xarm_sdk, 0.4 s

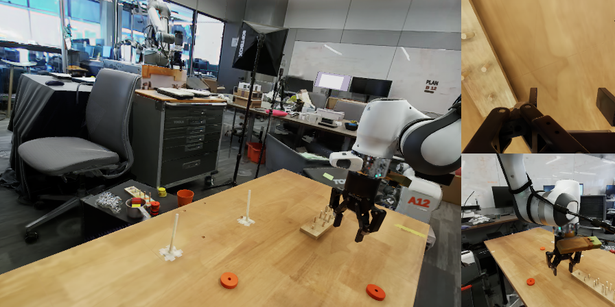R 492 -58 62, -2 2 -100, -94 34 2, 63. Camera 355 609 419, 62 -72 -31, -72 -68 14
arm.set_servo_cartesian([491.9, -57.7, 62.4, 178.6, 0.7, -110.1])
arm.set_gripper_position(633)

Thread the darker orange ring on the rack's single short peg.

arm.set_servo_cartesian([428.3, -9.2, 63.9, 179.9, -0.2, -121.0])
arm.set_gripper_position(641)
